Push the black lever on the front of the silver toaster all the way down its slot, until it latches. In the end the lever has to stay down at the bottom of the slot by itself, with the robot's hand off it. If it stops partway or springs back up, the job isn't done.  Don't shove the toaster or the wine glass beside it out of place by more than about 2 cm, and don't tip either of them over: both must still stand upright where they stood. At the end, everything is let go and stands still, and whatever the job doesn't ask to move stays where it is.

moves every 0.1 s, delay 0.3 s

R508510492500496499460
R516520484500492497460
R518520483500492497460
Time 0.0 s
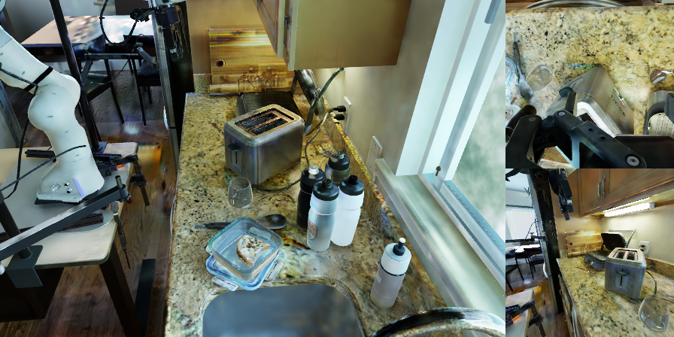C536 R439614557518596477496524597087e319551518

R522525477499490496460
R524526475499488495460
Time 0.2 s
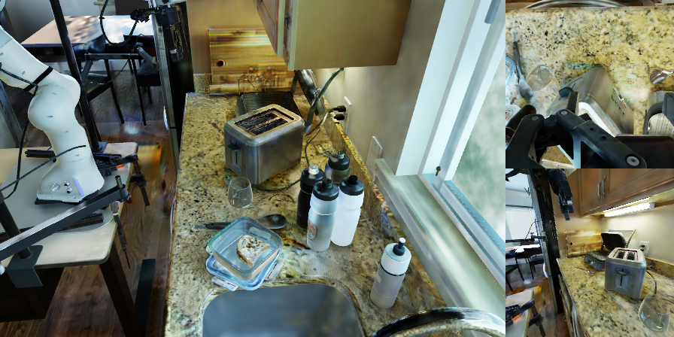C536 R440615556519596477495524597074e319551518

R527530472499486494460
R521523478499489495460
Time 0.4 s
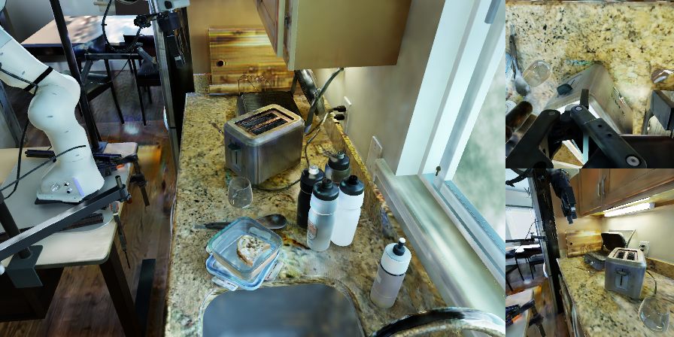C536 R442619553521595478491524597055e320551517

R521524477499489495463
R523525477499488495473
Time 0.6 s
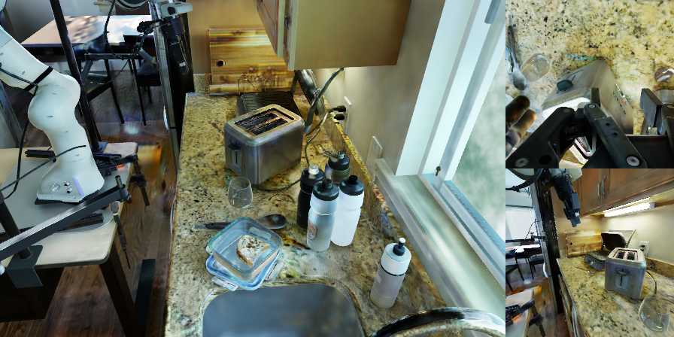C536 R446623550524595479486525596036e320551517

R526528473499486494482
R521523478499489495492
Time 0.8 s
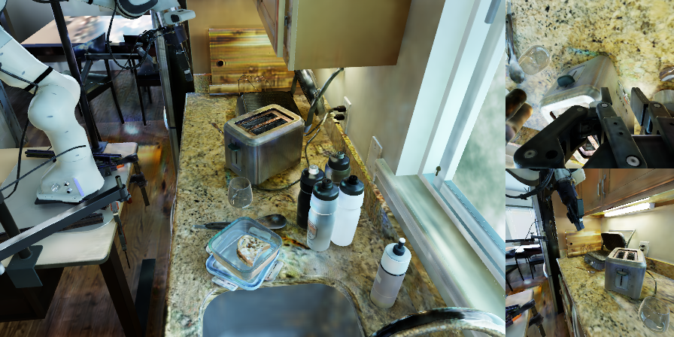C536 R449627547527594480482525595017e320551516

R522524477499489495500
R524525476499488495500
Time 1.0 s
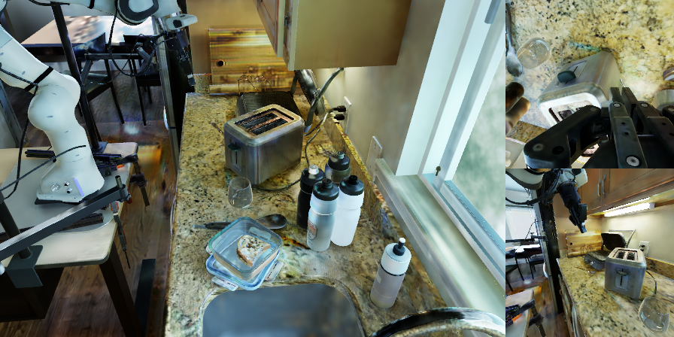C536 R453630544530594482477525594000e321551516

R527528473499486494500
R521523477499489496500
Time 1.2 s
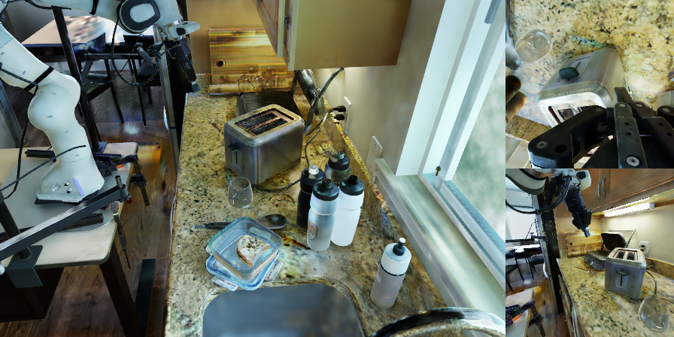C536 R455634541532593483474526593000e322550515

R522525477499489496500
R524525477499488495500
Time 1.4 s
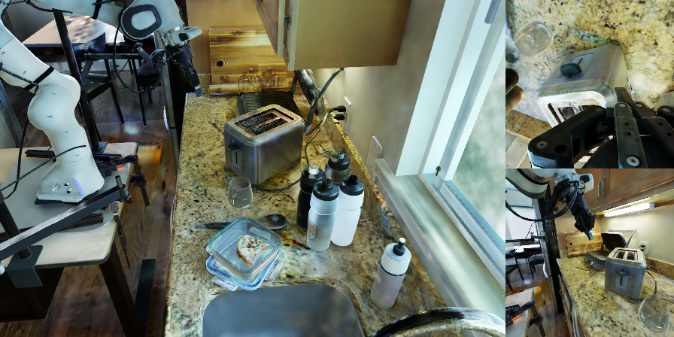C536 R458637539535592485470526592000e324550515

R528528474499487494500
R522523478499489495500
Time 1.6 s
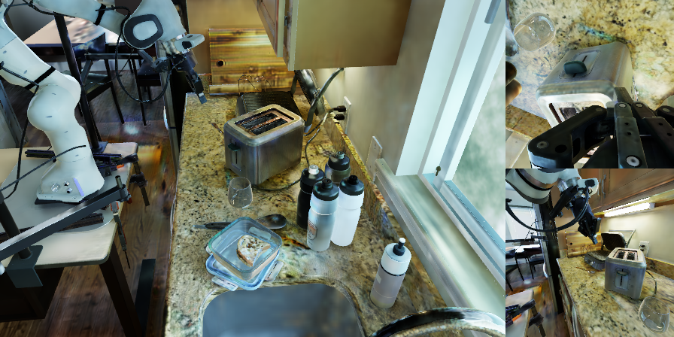C536 R462642534537592487465527590000e327549515

R523525478499489496500
R524526478499488495500
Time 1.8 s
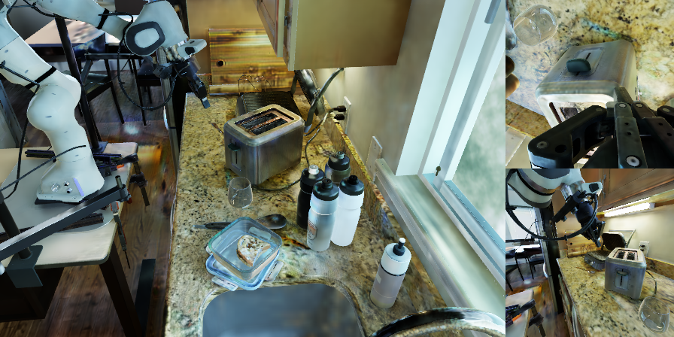C536 R465645531541591489461528588000e330548514

R527528476499487494500
R522523479499489495500
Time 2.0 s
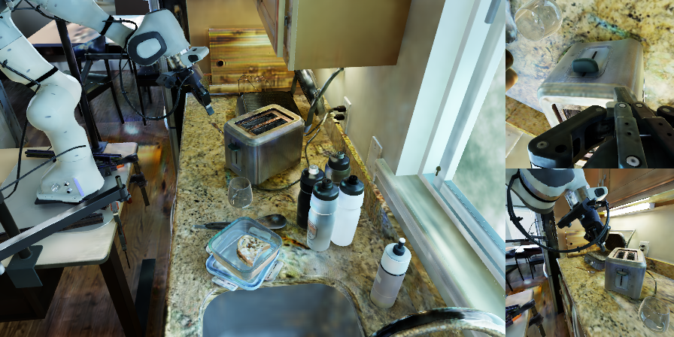C536 R467648529542590491458528586000e333547514

R521522480499490496500
R519519483499491496500
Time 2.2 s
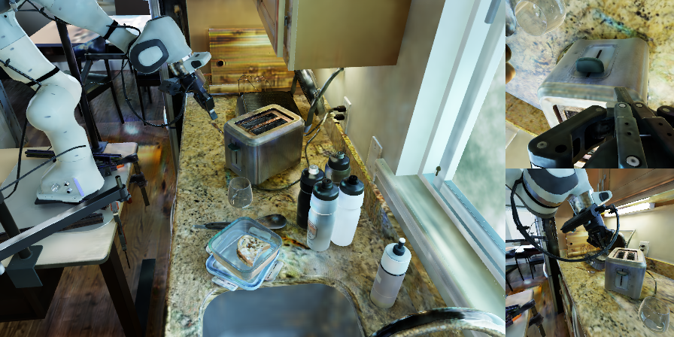C536 R471653525545589494453530583000e339546514

R518516485499491496500
R516514488499492497500
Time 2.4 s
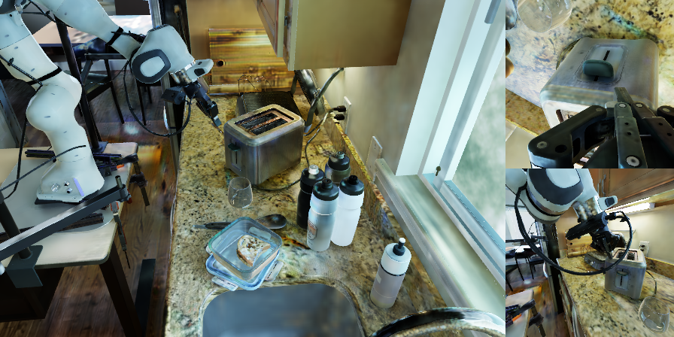C536 R474657522546588496450530581000e344546513

R514511491500493497500
R512506495500495497500
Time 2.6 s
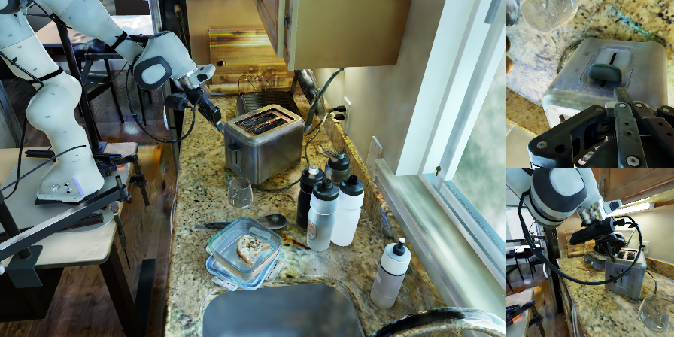C536 R476659519548588497447532579000e348546513

R511504497500496497500
R511503497500496498500
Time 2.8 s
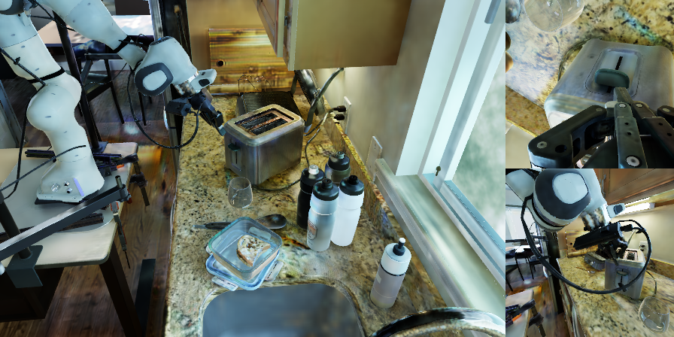C536 R478662518548587498445532577000e351546512

R511503496500496498500
R512503495500496498500
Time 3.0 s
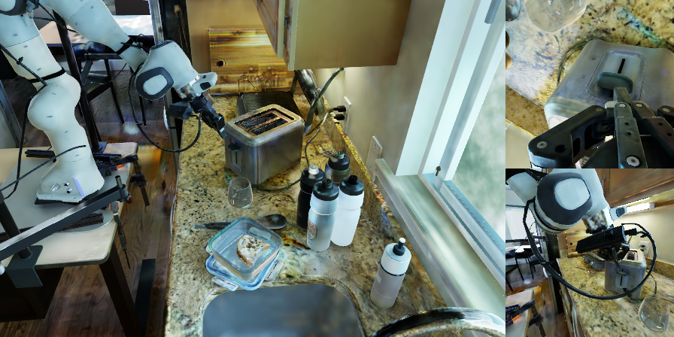C536 R478663517549587499444533576000e353546512

R513503495500496497500
R512502496500497497500
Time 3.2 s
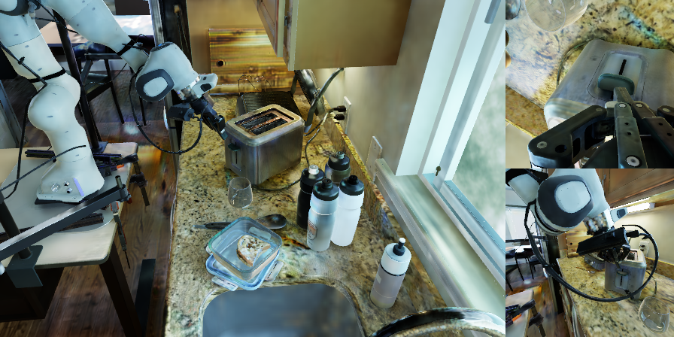C536 R479664517549587499443533576000e354546511

R510501497500497498500
R509499498
